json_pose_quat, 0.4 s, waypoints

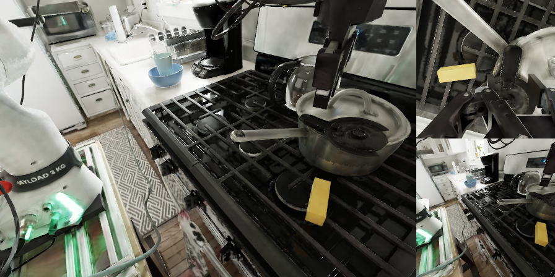R 475 -303 205, -1 0 -100, 94 33 -1, 44. Camera 147 -471 385, 37 69 -62, 83 -55 -11
{"arm": {"position": [0.475, -0.303, 0.205], "rotation": [0.007, -0.578, -0.816, 0.003], "gripper": 0.044}}

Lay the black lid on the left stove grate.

{"arm": {"position": [0.473, -0.301, 0.200], "rotation": [0.003, -0.581, -0.814, 0.003]}}
